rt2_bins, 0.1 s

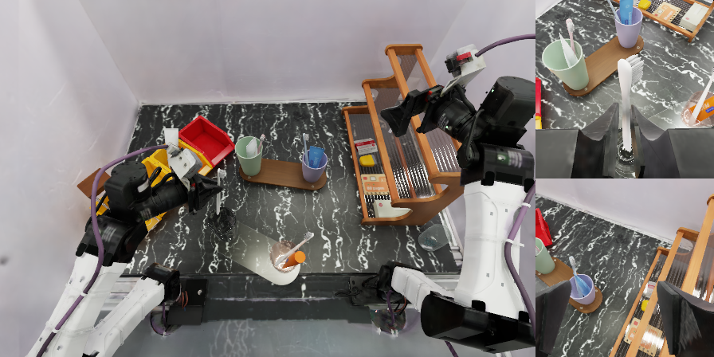R 324 -280 407, 89 42 -18, 43 -90 0, 90. L 193 141 287, 56 -79 -26, -81 -59 2, 7. Camera -123 11 849, 51 2 -86, 0 -100 -2

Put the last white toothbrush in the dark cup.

0 128 128 128 128 128 128 0 129 128 124 127 126 129 255
